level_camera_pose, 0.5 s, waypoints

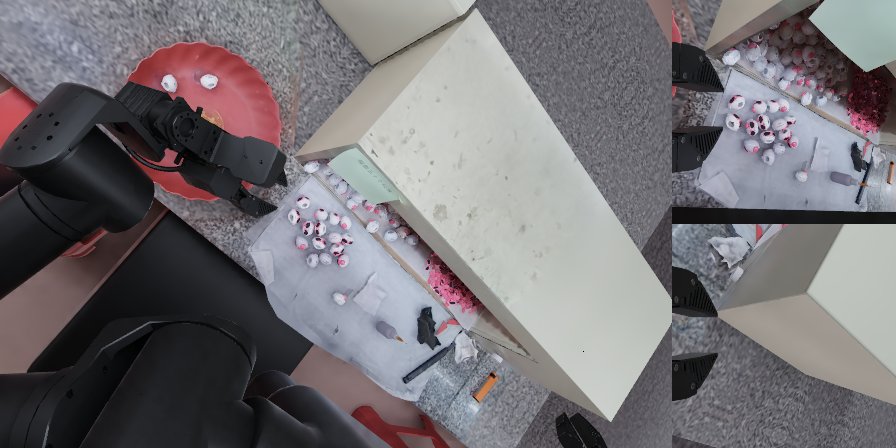R 767 582 -499, 16 82 55, 98 -5 -21, 35. L 157 658 -17, 65 70 -29, -42 2 -91, 35. Camera 767, 37 92 -10, 93 -38 0
R692645125516582555598495479035 L539665246565570471458502409035

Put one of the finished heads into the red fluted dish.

R692645125516582555598495479034 L540667231559569458444498417034
